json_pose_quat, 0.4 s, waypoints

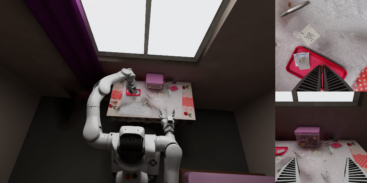R 333 -267 169, 92 -2 -39, -2 -100 1, 119. L 562 54 28, 0 -1 -100, -47 88 -1, 4. Camera -126 -44 1389, 46 3 -89, 4 -100 -1
{"right": {"position": [0.333, -0.267, 0.169], "rotation": [0.008, 0.834, -0.006, 0.552], "gripper": 0.119}, "left": {"position": [0.562, 0.054, 0.028], "rotation": [0.000, -0.244, 0.970, -0.003], "gripper": 0.004}}

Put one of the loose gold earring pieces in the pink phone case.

{"left": {"position": [0.563, 0.057, 0.022], "rotation": [0.003, -0.242, 0.970, -0.002], "gripper": 0.000}}
